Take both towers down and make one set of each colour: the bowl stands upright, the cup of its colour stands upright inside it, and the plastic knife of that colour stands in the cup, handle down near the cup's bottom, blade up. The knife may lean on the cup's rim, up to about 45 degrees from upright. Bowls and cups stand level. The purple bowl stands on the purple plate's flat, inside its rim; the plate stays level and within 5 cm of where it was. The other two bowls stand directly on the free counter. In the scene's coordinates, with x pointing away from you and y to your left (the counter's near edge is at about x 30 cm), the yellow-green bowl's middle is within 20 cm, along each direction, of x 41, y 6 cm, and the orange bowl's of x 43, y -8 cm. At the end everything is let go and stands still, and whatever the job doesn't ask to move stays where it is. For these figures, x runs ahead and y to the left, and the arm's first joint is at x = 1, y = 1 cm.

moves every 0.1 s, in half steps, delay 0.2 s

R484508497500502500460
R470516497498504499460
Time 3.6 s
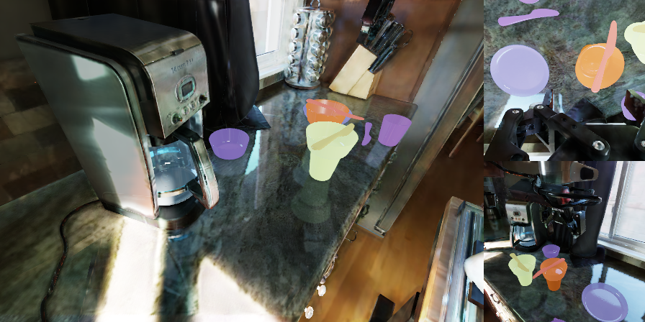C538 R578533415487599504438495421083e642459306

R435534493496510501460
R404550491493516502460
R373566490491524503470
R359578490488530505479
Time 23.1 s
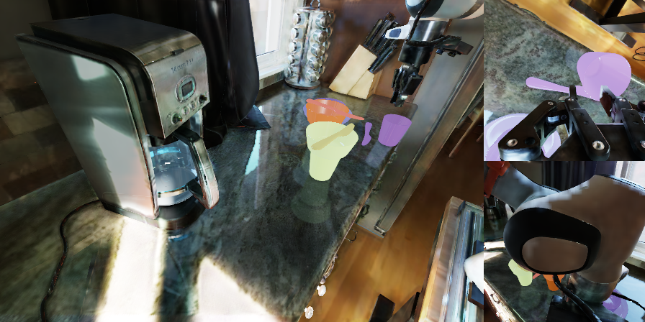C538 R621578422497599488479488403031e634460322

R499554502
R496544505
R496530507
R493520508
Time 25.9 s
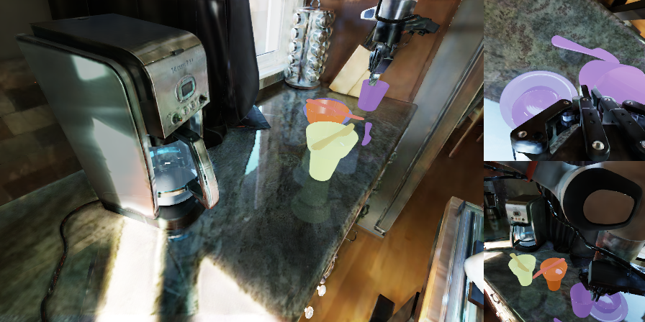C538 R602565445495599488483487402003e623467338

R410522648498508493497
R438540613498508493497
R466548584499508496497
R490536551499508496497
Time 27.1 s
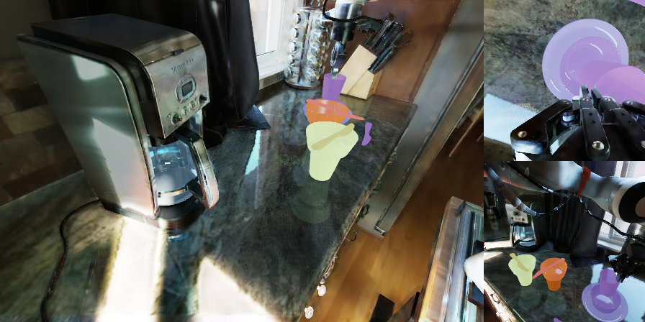C538 R585571469497599487481487403003e610486362

hold
hold
hold
hold
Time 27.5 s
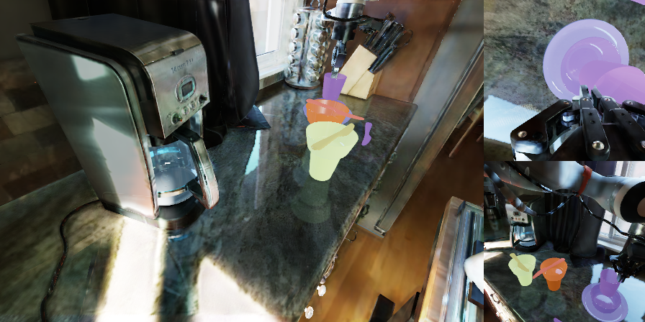C538 R585571470496599487479487403003e611486362

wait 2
R505518497
R506536495
R505558497
R504574499
R501576503
R501572503
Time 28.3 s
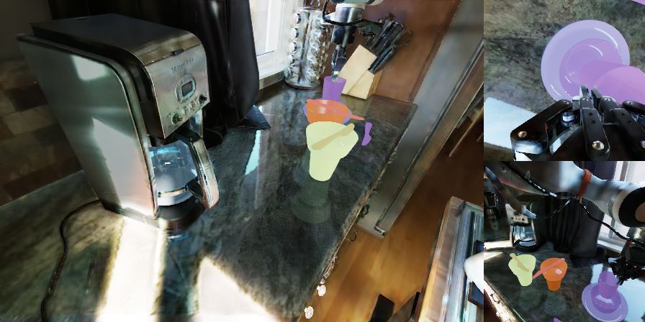C538 R585575469497599486479486403003e610486362

R501556504
R501544504
R500526506
R498516506
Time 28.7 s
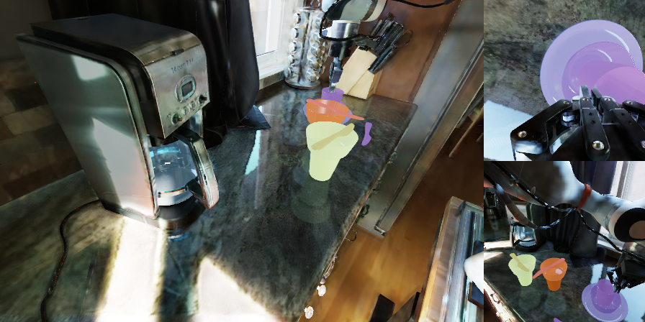C538 R586585468498599486478486404003e609488363

R498508506504496501523
R498504506504496501523
R498504506504496501521
R498504506504496501512
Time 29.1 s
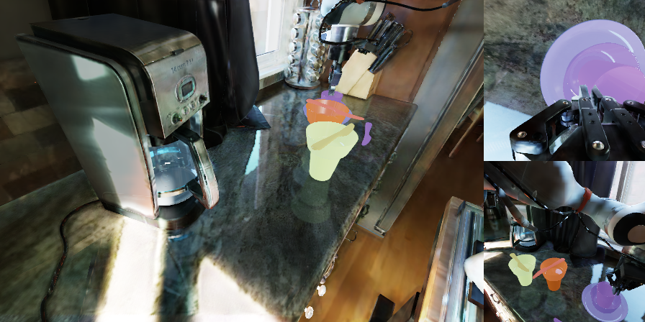C538 R586587468498599486478486404014e609489364

R499506504
R500504500
hold
hold
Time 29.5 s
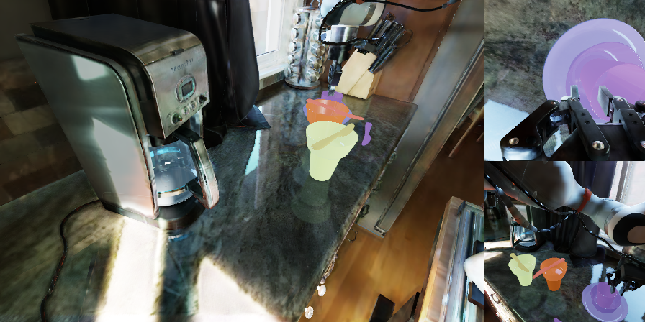C538 R586587469498599487479487403026e609489364

hold
hold
hold
hold
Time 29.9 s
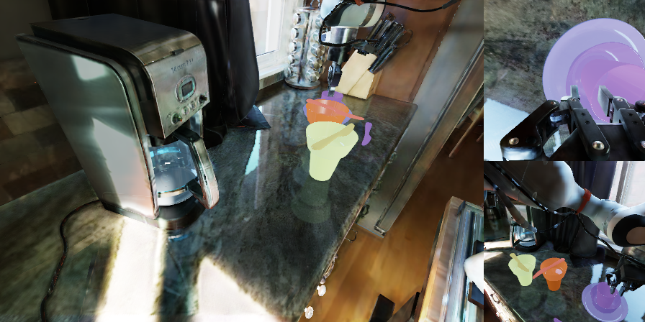C538 R585587469498599488480487403026e609488363

R502480501
R501462503
R508432494500490500509
R515408486501480498509
R534410452499460496506
R550420421500444492500
R560448393503432490500
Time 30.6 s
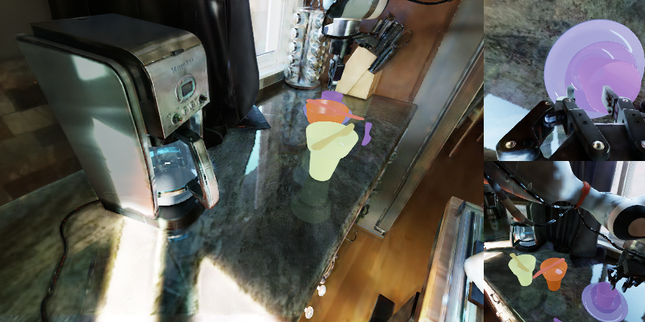C538 R586580469497599489486489402036e610485361

R566470374503424490500
R566492370506420494500
R564506369508418494500
R563520371509416497500
